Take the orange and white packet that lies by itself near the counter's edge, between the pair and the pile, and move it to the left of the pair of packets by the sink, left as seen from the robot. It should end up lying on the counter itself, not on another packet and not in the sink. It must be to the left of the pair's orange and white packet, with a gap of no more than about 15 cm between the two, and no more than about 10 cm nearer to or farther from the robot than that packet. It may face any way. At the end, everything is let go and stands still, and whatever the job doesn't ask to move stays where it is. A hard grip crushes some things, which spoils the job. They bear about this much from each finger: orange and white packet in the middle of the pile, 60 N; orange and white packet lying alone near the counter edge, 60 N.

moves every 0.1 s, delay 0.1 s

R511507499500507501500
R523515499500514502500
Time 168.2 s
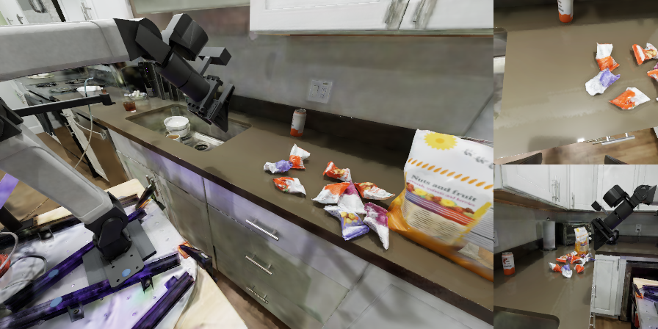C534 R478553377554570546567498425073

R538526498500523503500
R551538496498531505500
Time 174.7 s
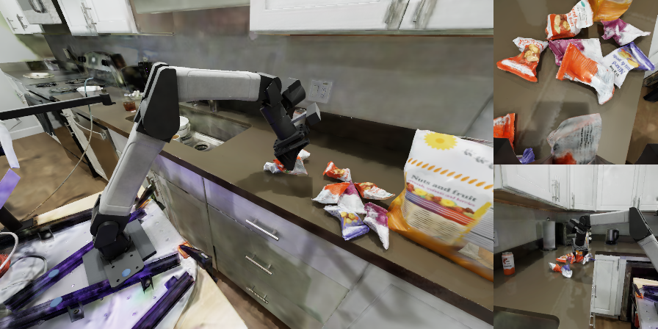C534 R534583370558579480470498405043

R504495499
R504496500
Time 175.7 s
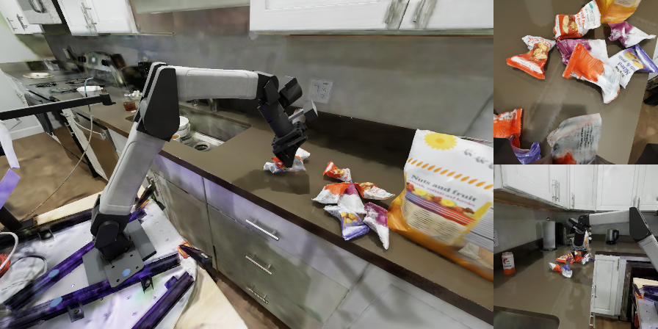C534 R533582375560578482476496403043

R491494546502479500490
R491496546502478501490
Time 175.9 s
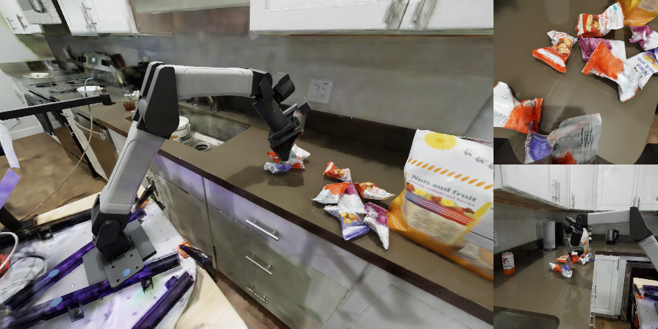C534 R531581381562578488486496401043

R493497541502480501490
R490503545502478502490
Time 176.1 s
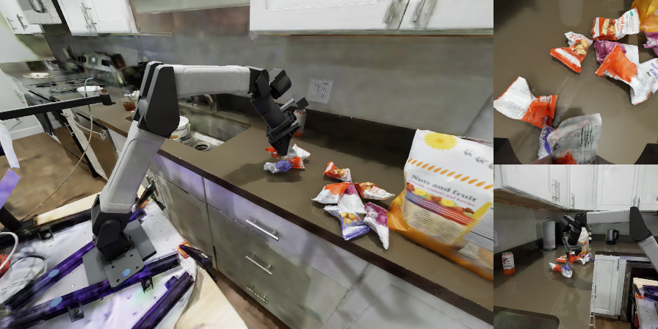C534 R530579387564577494493497400043

R487509548501477503490
R489510543501479503490
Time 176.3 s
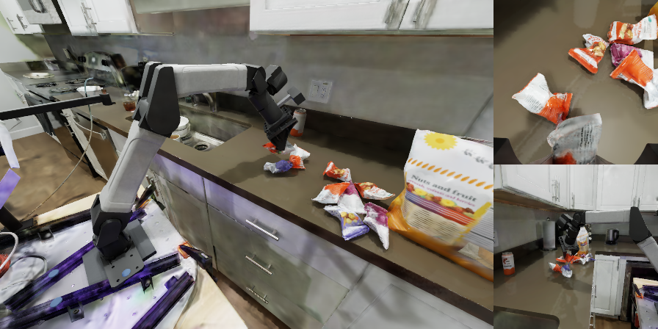C534 R529578391564577498500498400043

R488511547501477503490
R488510548501476502490
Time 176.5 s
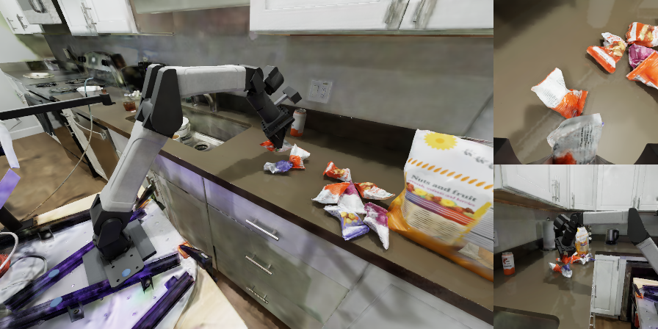C534 R527579398563577505511497401043

R490508543501478502490
R489512545501477502490
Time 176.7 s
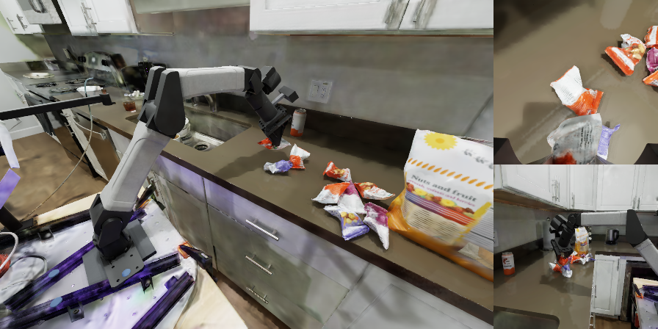C534 R526580403563577509517497402043

R488515547501476502490
R489516542501479502490
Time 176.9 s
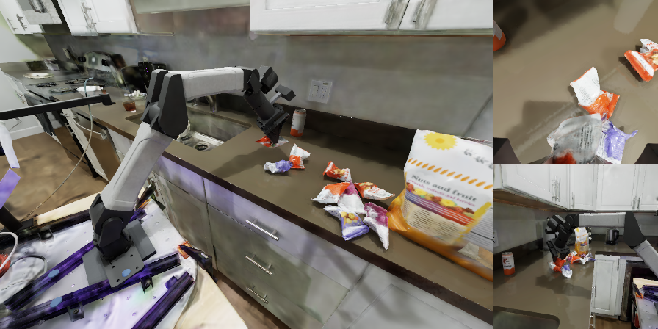C534 R524581410561577516528497404043

R489524541501478502490
R490530539501477502490
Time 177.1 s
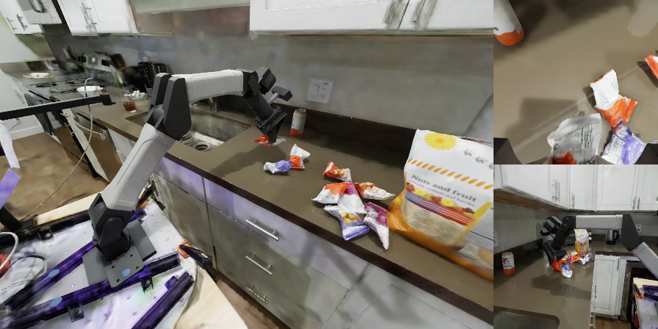C534 R523583416559578521536497407043

R493528534501479502490
R495537527501484502490
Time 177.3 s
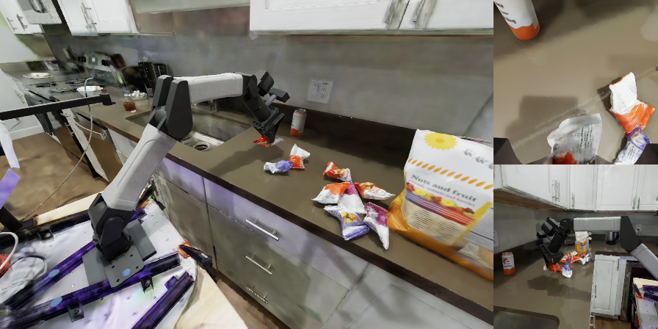C534 R522585419558578525542497409043

R496544522501489502490
R497542517501492502490
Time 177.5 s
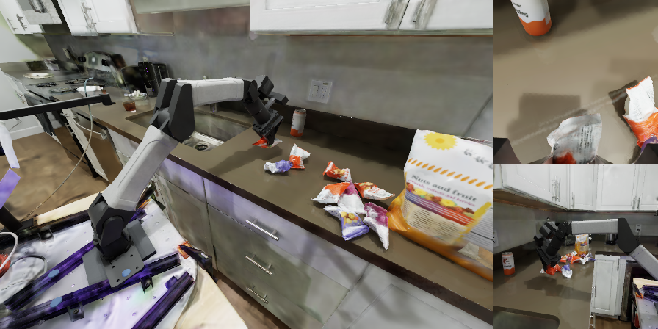C534 R522590423556578529549497413043

R497538513501493502490
R497527512501494502490
